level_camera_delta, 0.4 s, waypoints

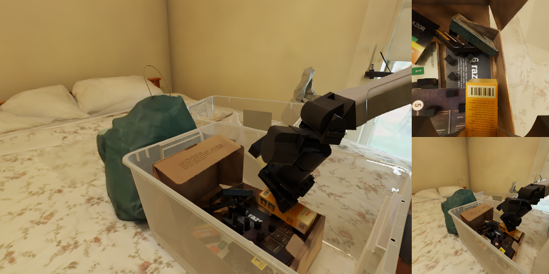R 203 379 425, -19 89 41, 73 -15 67, 42. Camera 449, 0 42 91, 100 0 0

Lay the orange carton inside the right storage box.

R494487502502500505496
